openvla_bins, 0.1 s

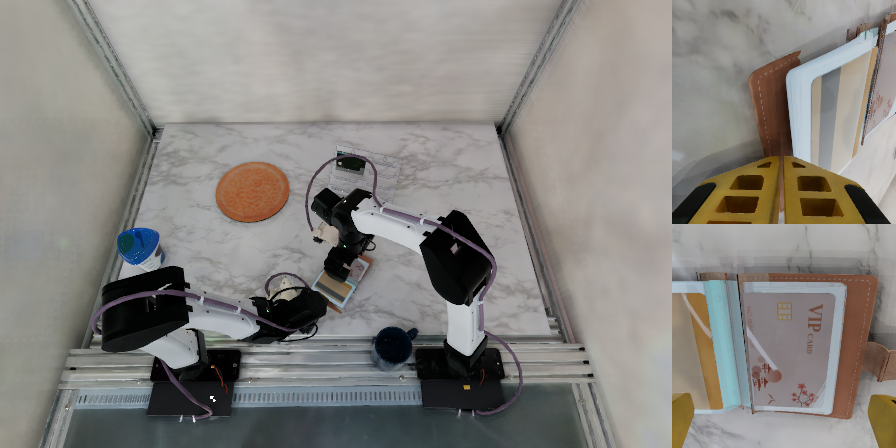R 34 94 991, 0 51 86, 52 -73 44, 88. L -34 197 976, 44 -9 89, 47 -82 -31, 0. Camera 954, 1 -51 -86

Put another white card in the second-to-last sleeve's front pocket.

127 129 130 129 127 127 228 128 128 128 128 128 128 0
